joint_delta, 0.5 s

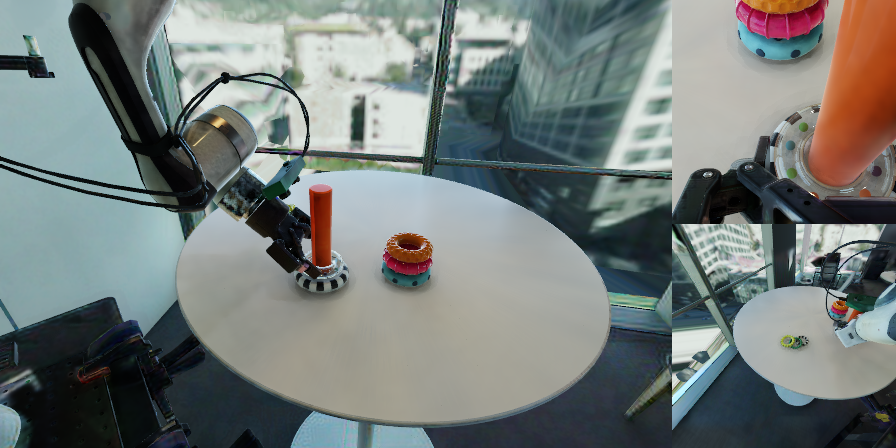R joints 15 22 -1 -136 -98 139 -27, 535 10 39, 51 -57 -65, -75 -66 -1, 88. Camera 212 -419 417, 55 68 -48, 78 -63 1

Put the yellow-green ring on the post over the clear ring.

R583465598498673379433500
